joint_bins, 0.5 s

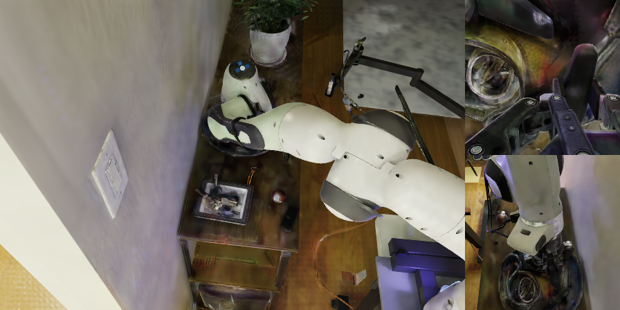R joints -16 68 -40 -68 37 145 25, 603 -581 93, 12 -36 -92, 98 17 6, 27. Camera 489 334 1046, 7 -62 -78, -99 -12 0

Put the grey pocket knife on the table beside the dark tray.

128 128 128 128 128 128 128 0
